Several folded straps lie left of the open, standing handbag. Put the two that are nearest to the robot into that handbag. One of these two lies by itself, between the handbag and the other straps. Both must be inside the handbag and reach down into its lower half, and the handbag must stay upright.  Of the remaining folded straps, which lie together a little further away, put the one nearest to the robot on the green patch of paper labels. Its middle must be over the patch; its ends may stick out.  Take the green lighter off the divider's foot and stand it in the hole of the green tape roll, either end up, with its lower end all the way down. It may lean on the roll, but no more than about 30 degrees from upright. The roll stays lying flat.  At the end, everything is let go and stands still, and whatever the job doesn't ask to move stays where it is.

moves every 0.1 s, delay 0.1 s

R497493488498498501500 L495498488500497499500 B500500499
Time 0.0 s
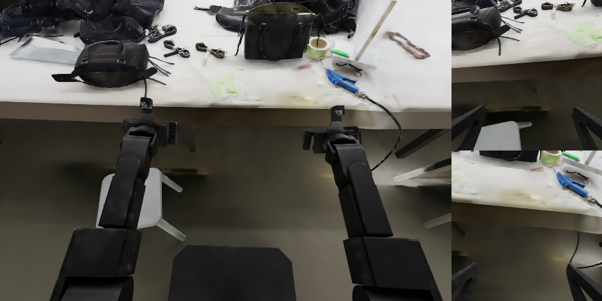C561 R580636343510557582599487497099e582608225 L446632349494554584599515498099e435609231

R496486476496497501500 L490496477499494498500
R492472458495494502500 L482492457499490497500
R492465446494492502500 L479489446500487496500
R496456442496492502500 L478486440500486495500
R494454442495492502500 L480485440500486494500
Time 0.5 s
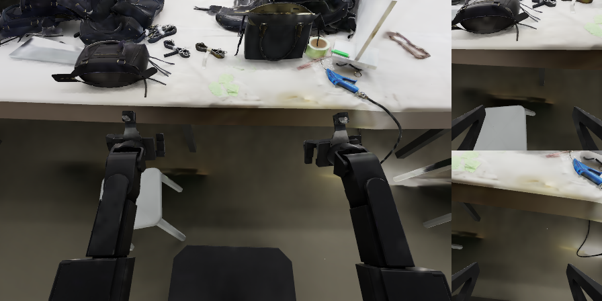C561 R573629325498567574599493508099e584607212 L436630332483557580599512512099e436609216

R493453444495492501500 L477482440501485495500
R492454445496492502500 L477483439501485495500
R495462455497494501500 L477485439500485495500
R497471465498495500500 L476485438500485496500
R499482483500497500500 L476485440500486496500
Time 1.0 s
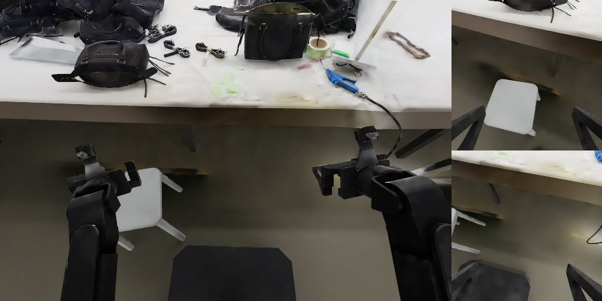C561 R566612299485575565598501521099e589603195 L423626302468561572593505536099e441604191

R504491494 L477486441499486496500
R505497499 L480488453500488497500
R505498499 L486489464501491497500e504483473
R505498499 L494493481500495499500e499490485
R505498499 L498495493
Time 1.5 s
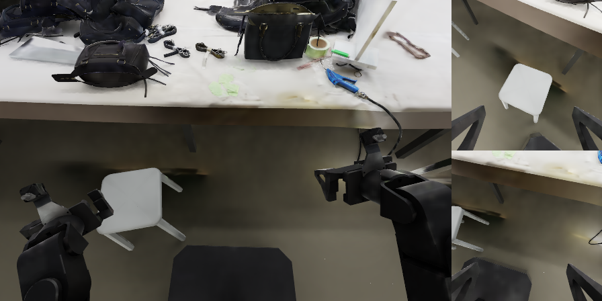C561 R566609296484574565597501523099e591601193 L412622279459565564584500554099e445596173

R503499499 L500495501
L500495502
L500495502
L500495502
L500497501
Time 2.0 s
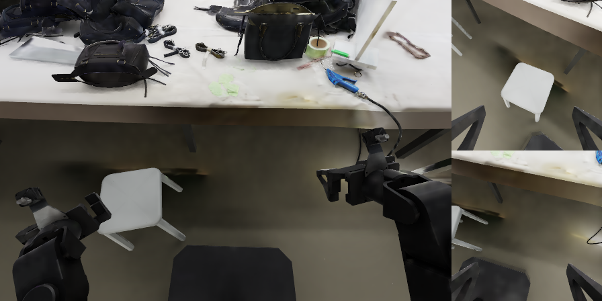C561 R567609296484574565597501523099e591601192 L412621278458565563584501554099e445595172

L500498501
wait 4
B505500499
B510501497
B515501497
B519502497
B520502496
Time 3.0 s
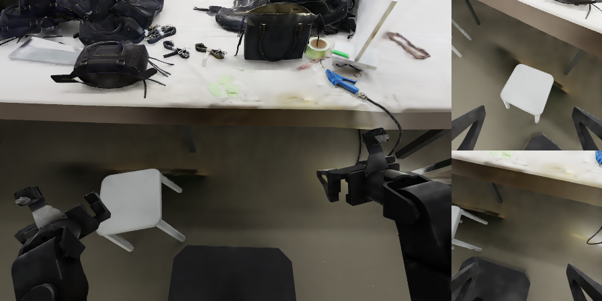C561 R567609297484575565597501523099e591601193 L412621279458565564584501554099e445595172

B521502496
B521503496
B521503495
B520503495
B520503496
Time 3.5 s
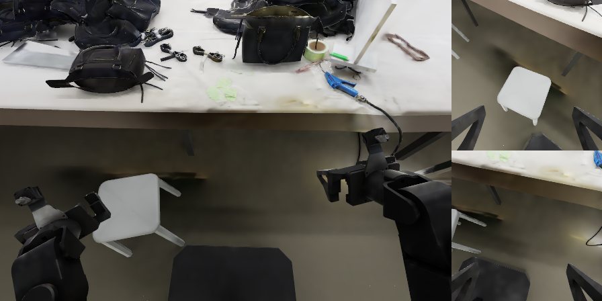C562 R564610297485575565597501522099e588602193 L409622280459565564584501554099e442596173

B520503496
B520503496
B520503496
B520503496
B520503496
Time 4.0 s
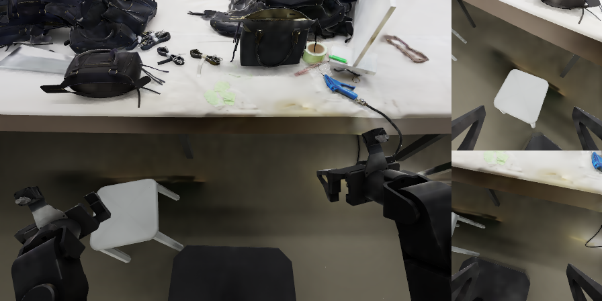C561 R566610294485575565598501522099e589601190 L411621278459565564585501553099e443596171

B521503496
B521502496
B521502496
B521502496
B520503496
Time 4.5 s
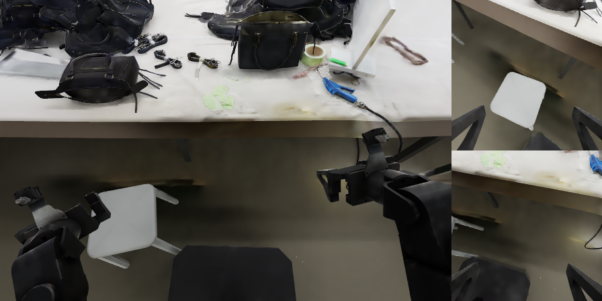C560 R565609298484575565597501523099e590601195 L410621280458565563584501555099e443595173

B520503496
B520503496
B520503496
B520503496
B520503496
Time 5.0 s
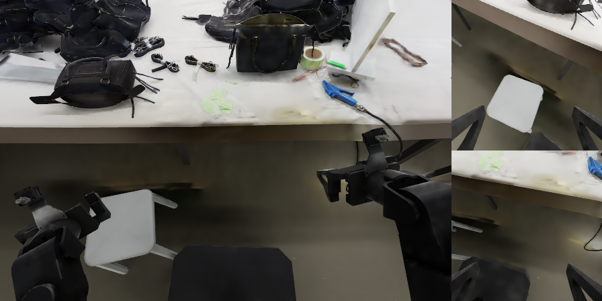C560 R566608299484575565597501524099e592600195 L412620279458565563583501555099e446594173

B520503495
B521503495
B521503496
B521503496
B520503496
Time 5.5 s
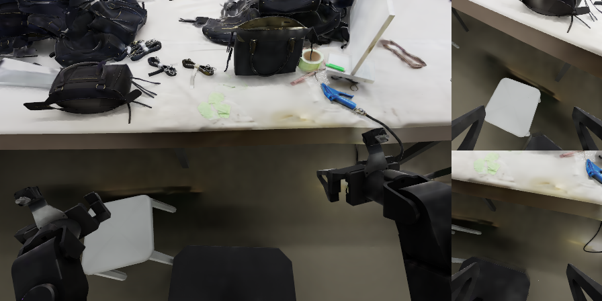C560 R565610294484575565597501523099e591602190 L411622275458565563584501555099e444596168

B520503496
B520503496
B520503496
B520503496
B520503496
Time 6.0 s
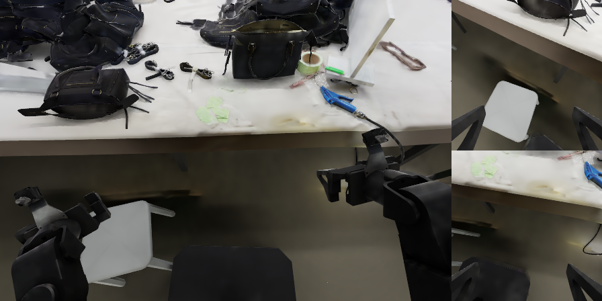C560 R565605299485575565597501522099e590597195 L410617281458565564584501554099e443591175

B520503496
B520503496
B521503496
B521503496
B521503495
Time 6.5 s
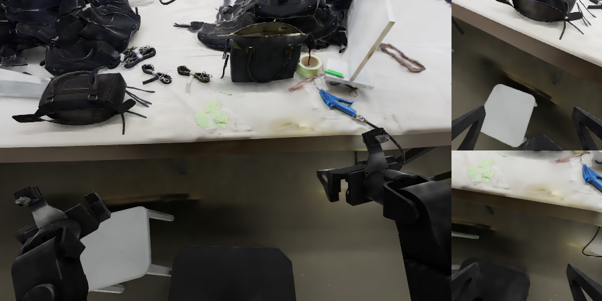C560 R563607300484575565597501524099e588599196 L408619281458565563584501555099e442593174

B520503495
B520503496
B520503496
B520502496
B520502496
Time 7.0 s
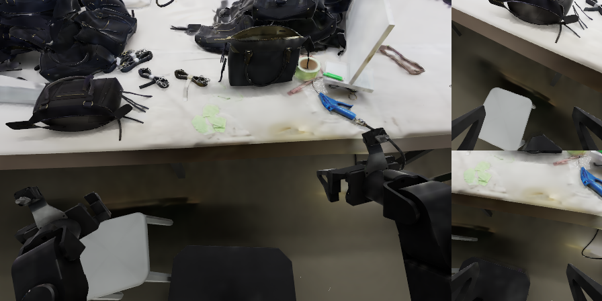C560 R564608298484575565597501523099e589600195 L410620280458565563584501555099e443594173

B520502496
B520502496
B521502496
B521502496
B521502496
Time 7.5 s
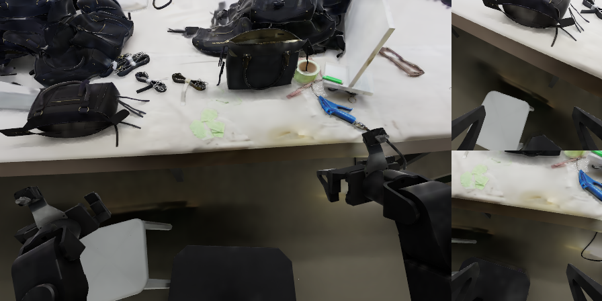C560 R565605301483575565597501524099e591597197 L411617280457565563583501556099e445591174

B521502496
B520502496
B520502495
B520502496
B520502496
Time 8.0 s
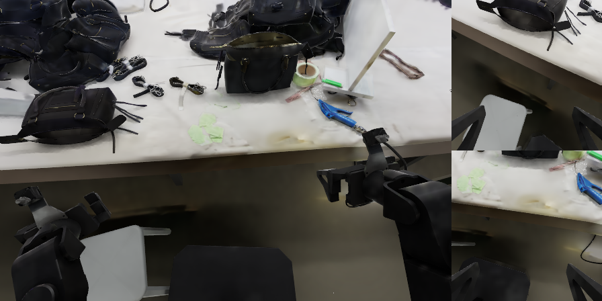C561 R563609300484575565597501524099e589601197 L409620281458565563584501555099e442595175

B520502496
B520502496
B520502496
B521501496
B521501496
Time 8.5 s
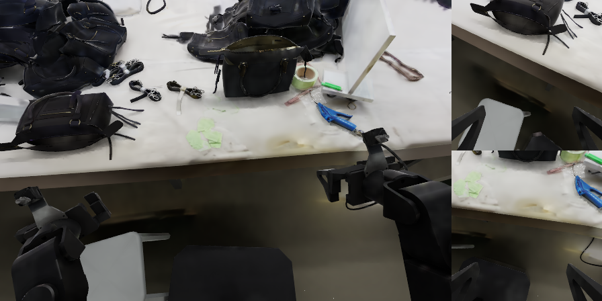C560 R565608300485575565598501522099e589600197 L410620284459565564584501554099e442594177

B521501496
B521501496
B520501495
B520501495
B520500496
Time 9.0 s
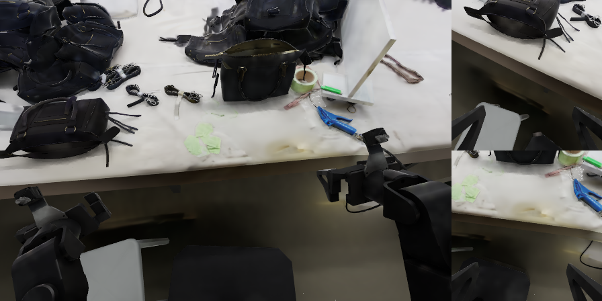C561 R568607298484575565597501523099e594598194 L414618279458565563584501555099e447593173

B520500496
B521500496
B521500496
B521501496
B521501496
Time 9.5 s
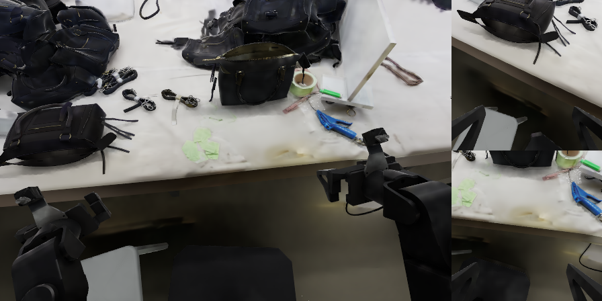C561 R565609299484575565597501523099e590601196 L411621281458565564584501554099e444595175

B520501496
B520500496
B520500496
B520500496
B521500496
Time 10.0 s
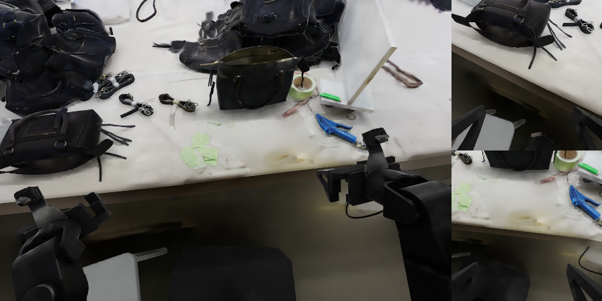C560 R562611296483575565597501524099e588602193 L407622276457565563583501555099e442597170

B521500496
B521500495
B521501496
B521501496
B521501496
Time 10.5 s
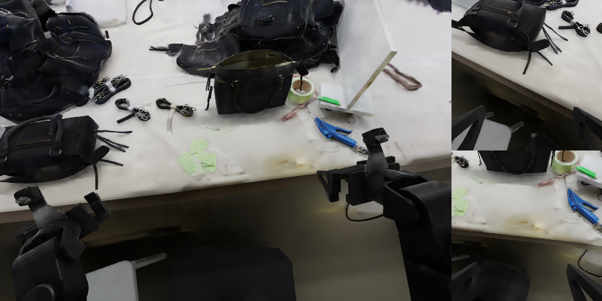C561 R561611297484575565597501523099e587603193 L407623278458565563584501555099e440597172

B520501496
B520500496
B520500496
B520500496
B521500496
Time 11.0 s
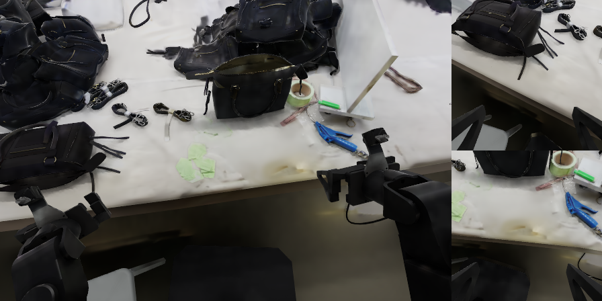C561 R566608299485575565597501523099e590600195 L411620282458565564584501554099e443594175

B521500496
B521501496
B521501495
B521501495
B520500496
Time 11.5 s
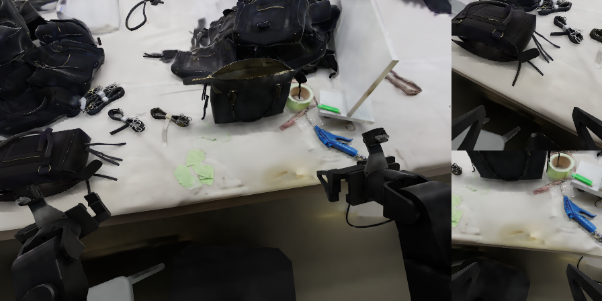C560 R564609298484575565597501523099e589601195 L409621280458565564584501554099e442595174

B520500496
B520500496
B521500496
B521501496
B521501496
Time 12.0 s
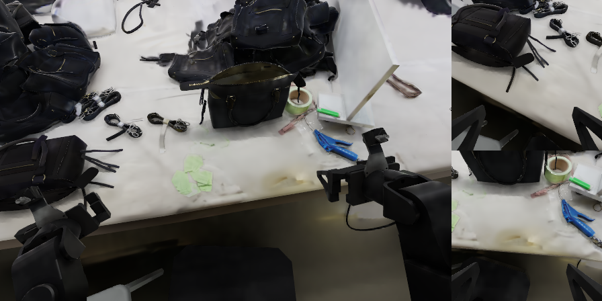C561 R563609300484575565597501524099e589601197 L409621280458565563583501555099e443595174

B521501496
B521501496
B520500496
B520500496
B520500496
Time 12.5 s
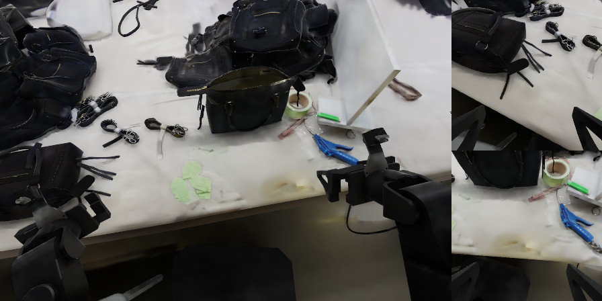C560 R564607300484575565597501523099e590599196 L410619281458565563584501555099e443593175

B520500496
B521501496
B521501496
B521501496
B521501496
